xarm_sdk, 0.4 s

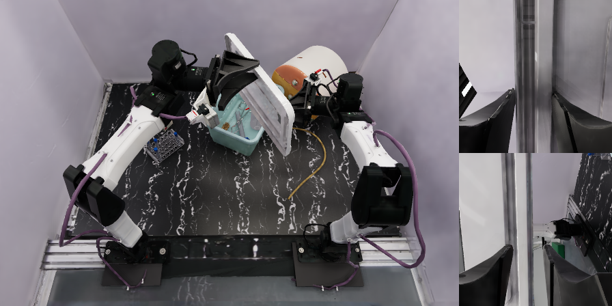R 335 -143 308, 24 97 -9, 4 -10 -99, 33. L 295 -47 495, -22 -97 8, 4 -9 -100, 37. Camera -179 -1 949, 50 1 -86, 0 -100 -1
right.set_servo_cartesian([334.7, -143.2, 307.6, -95.1, -3.6, -13.6])
right.set_gripper_position(308)
left.set_servo_cartesian([294.5, -47.4, 494.8, -85.6, 3.2, 167.5])
left.set_gripper_position(349)

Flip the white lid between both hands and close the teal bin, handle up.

right.set_servo_cartesian([324.5, -124.5, 312.8, -94.2, -3.9, -13.1])
right.set_gripper_position(312)
left.set_servo_cartesian([294.3, -47.4, 495.6, -85.5, 3.5, 167.5])
left.set_gripper_position(0)
